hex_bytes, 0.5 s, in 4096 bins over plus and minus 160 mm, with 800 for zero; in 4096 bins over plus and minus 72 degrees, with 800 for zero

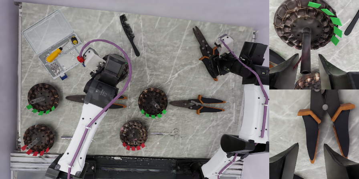R 433 741 32, -17 94 29, 86 0 50, 46. L -27 695 -8, -5 95 32, 67 -21 72, 37. Camera 804, 8 99 -11, 100 -8 0

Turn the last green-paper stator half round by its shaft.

8008008008008008007A17FE7FE8077FF8017FCAA1
